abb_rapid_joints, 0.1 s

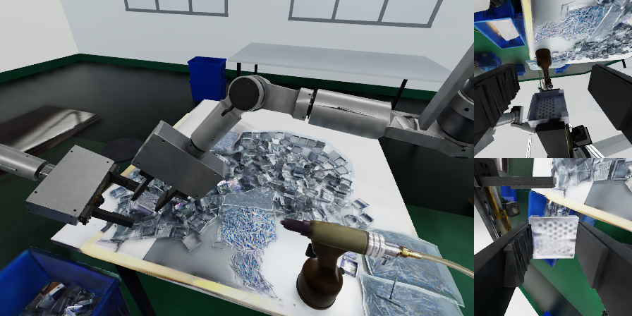R joints 37 85 0 -47 118 56 62, 577 173 277, 0 64 -77, 2 -77 -64, 40. L joints -4 14 -23 -104 -138 46 -112, 587 215 243, 2 -86 -51, 99 -7 15, 72. Base. Camera 251 -2 624, 81 -1 -59, 1 -100 3
T_ROB_R: MoveAbsJ [37.0,85.1,0.2,-47.2,118.2,56.0,62.0], vmax, fine, tool0;
T_ROB_R: g_MoveTo 40.3;
T_ROB_L: MoveAbsJ [-4.2,13.5,-23.2,-103.7,-138.1,46.5,-111.7], vmax, fine, tool0;
T_ROB_L: g_MoveTo 71.9;
Set_base [0.0,0.0,0.0];

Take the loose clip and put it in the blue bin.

T_ROB_R: g_MoveTo 29.2;
T_ROB_L: MoveAbsJ [-9.4,12.8,-17.0,-107.0,-143.1,40.9,-115.8], vmax, fine, tool0;
T_ROB_L: g_MoveTo 72.0;
Set_base [-0.1,0.0,0.0];
